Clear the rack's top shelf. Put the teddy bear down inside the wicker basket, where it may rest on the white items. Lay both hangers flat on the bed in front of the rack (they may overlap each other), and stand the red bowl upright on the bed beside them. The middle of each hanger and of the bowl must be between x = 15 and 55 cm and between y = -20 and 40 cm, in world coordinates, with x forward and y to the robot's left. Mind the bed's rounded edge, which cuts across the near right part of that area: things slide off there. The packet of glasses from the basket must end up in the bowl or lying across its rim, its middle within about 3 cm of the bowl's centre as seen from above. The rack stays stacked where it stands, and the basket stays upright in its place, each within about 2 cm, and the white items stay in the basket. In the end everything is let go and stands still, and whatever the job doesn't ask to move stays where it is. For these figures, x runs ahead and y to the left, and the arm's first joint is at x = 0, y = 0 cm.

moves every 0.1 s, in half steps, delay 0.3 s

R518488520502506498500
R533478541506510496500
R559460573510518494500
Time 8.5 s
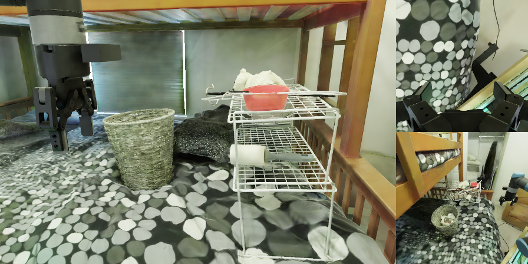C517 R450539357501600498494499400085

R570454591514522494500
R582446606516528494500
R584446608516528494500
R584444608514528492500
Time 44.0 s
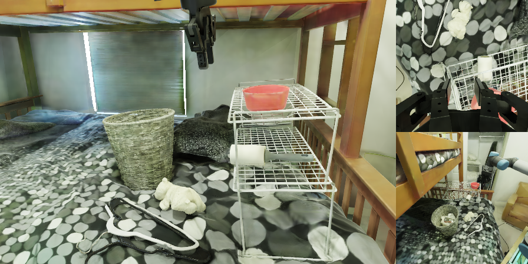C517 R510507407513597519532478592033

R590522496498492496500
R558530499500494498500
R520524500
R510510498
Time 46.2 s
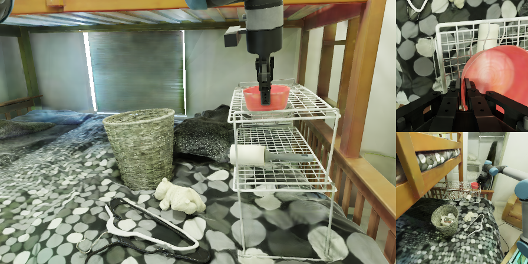C517 R542529407513597520523478595005

hold
hold
hold
hold
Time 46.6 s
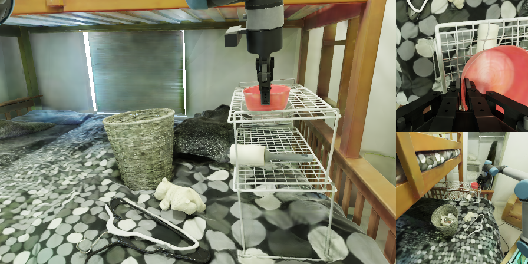C517 R542529407513597520523478595005

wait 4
R496480500
R492458498
R460438493502500506495
R428432491504500508495
R384450492504500506495
R362474495
R344492499502500502495
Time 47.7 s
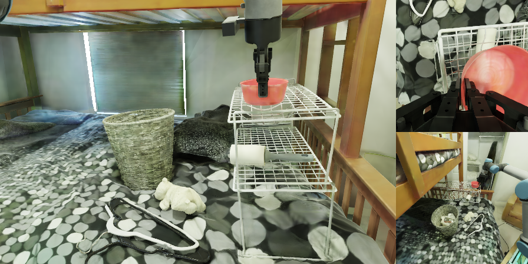C517 R538522406510597520523478595005

R346488499
R346490499
R344492499
R344492499500500500495
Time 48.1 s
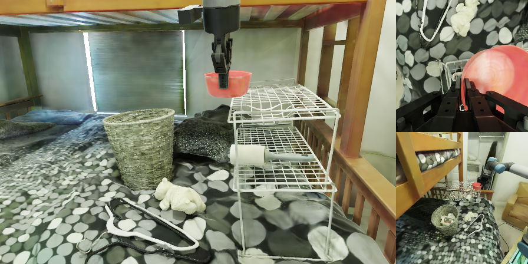C517 R514519405507597521524478594005

R344492499
R346494499502500502495
R346500499
R346506501
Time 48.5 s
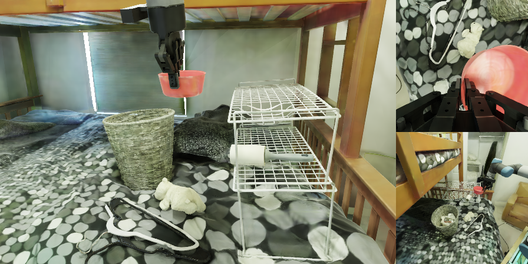C517 R486518405506597521525478594005

R346514501
R350524503502500500495
R352534503
R360552507502500502495
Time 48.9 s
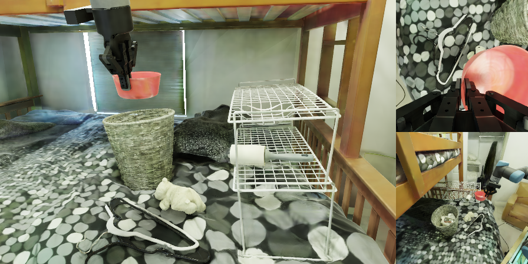C517 R458520405505597522525477594005

R364564507
R380586512
R390598514
R416620516
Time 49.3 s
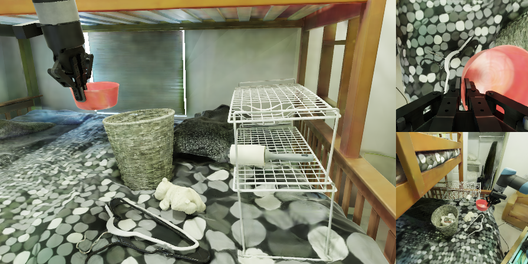C517 R431528406504597522525477594005

R432630519
R454640519
R460642521
R466642519
